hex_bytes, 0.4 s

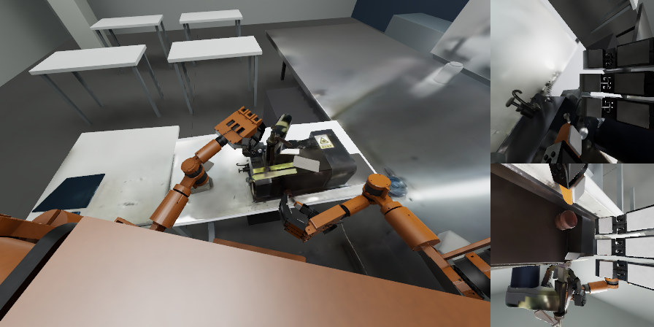R 188 685 297, -30 22 93, 71 70 6, 50, tips -133 -50 134, -149 -108 132, -126 -136 130, -103 -161 117. L 21 565 524, 6 100 0, 1 0 100, 30, tips -133 65 124, -125 98 121, -101 124 123, -78 149 112. Base. Head 12 51. Camera 739, -2 79 61, 100 2 0

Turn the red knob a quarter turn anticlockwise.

80080080080080080092480080080080080080080080080080080080081581A7C47E280F802C28800800800800800800800800800800800800800800800800800
